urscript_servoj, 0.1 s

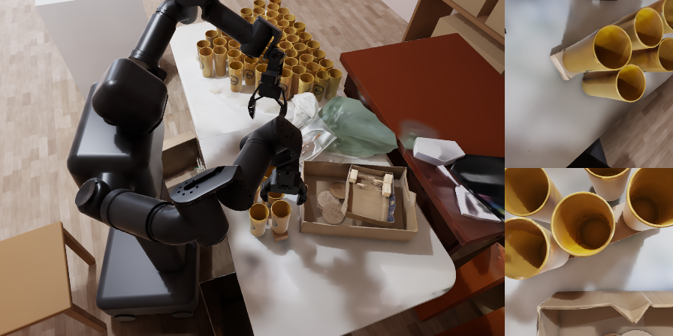R joints 54 -151 -66 -104 -67 70 47, 451 -127 209, 0 1 -100, 99 -17 0, 87. L joints 42 127 33 -99 58 -5 -67, 420 194 222, -19 -54 -82, -95 33 1, 86. Camera 322 -656 1154, 4 57 -82, 100 -5 1
servoj([0.9479, -2.6325, -1.1495, -1.8159, -1.1688, 1.2248, 0.8227]) # right
rq_move(21) # right
servoj([0.7380, 2.2143, 0.5746, -1.7293, 1.0092, -0.0831, -1.1610]) # left
rq_move(23) # left

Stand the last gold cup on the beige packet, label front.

halt
